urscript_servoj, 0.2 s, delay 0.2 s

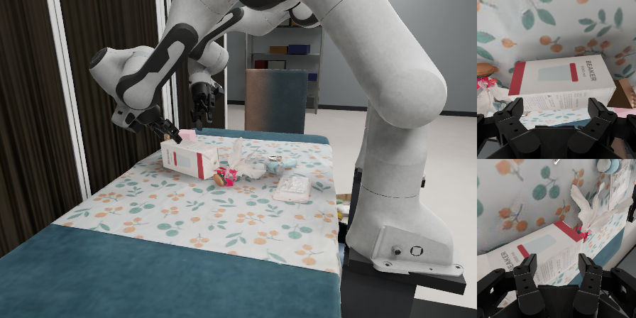R joints -2 42 -1 -84 37 95 56, 613 -135 149, -36 61 -71, -76 24 60, 54. L joints -1 39 -6 -90 -38 113 -98, 640 56 142, -20 -60 -77, 93 -36 3, 85. Camera 70 931 437, 33 -88 -34, -93 -36 0
servoj([-0.0311, 0.7273, -0.0242, -1.4680, 0.6465, 1.6592, 0.9689]) # right
rq_move(92) # right
servoj([-0.0115, 0.6751, -0.1040, -1.5731, -0.6641, 1.9721, -1.7128]) # left
rq_move(0) # left

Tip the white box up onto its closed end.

servoj([-0.0507, 0.8045, -0.0074, -1.3718, 0.6776, 1.6063, 1.0035]) # right
rq_move(90) # right
servoj([-0.0332, 0.7292, -0.0974, -1.5157, -0.6851, 1.9996, -1.8130]) # left
